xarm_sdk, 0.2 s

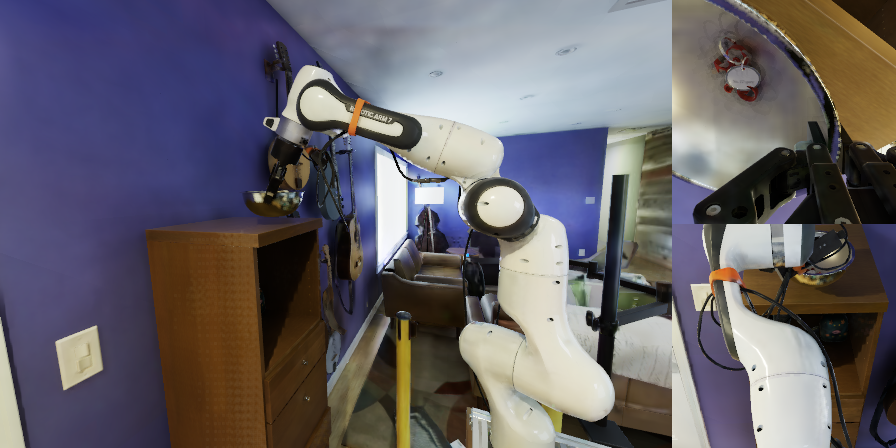R 606 24 683, 50 2 -87, -53 80 -29, 11. Camera 113 620 695, 43 -89 -12, -90 -43 -4
arm.set_servo_cartesian([606.4, 23.9, 683.3, -161.6, 24.0, -138.8])
arm.set_gripper_position(111)

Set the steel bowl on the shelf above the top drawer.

arm.set_servo_cartesian([557.4, 22.3, 689.6, -162.6, 24.7, -138.6])
arm.set_gripper_position(1)
